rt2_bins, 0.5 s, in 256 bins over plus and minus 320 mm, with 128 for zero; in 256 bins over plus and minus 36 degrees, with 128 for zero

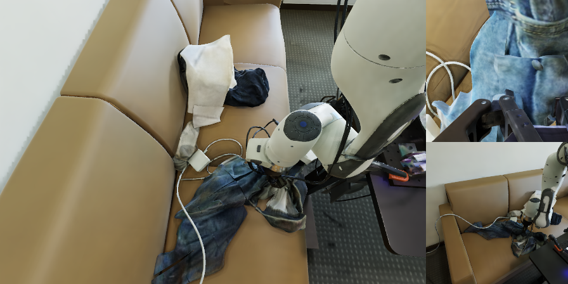R 413 91 110, -1 0 -100, -59 81 0, 39. Camera 568 312 789, 5 -44 -89, -100 -9 -1

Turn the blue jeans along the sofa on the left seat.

0 134 125 137 127 126 174 254
